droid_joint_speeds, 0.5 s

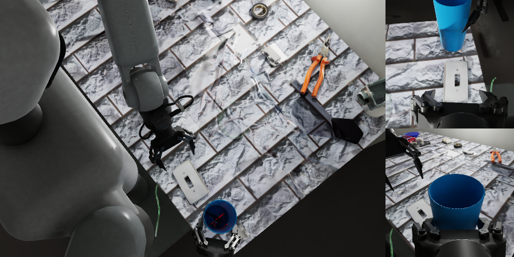R joints 38 -59 -116 116 23 14 -41, 168 -300 92, 60 54 -59, 67 -74 0, 79. L joints -23 -74 100 -120 -75 28 -16, 180 -117 88, -7 -53 -84, -99 13 0, 89. Camera 106 -268 1149, 15 18 -97, 78 -63 0

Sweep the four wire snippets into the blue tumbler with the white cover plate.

[0.02, 0.01, -0.03, -0.02, -0.01, 0.01, 0.01, 0.57, 0.00, 0.00, 0.00, 0.00, 0.00, 0.00, 0.00, 0.00]
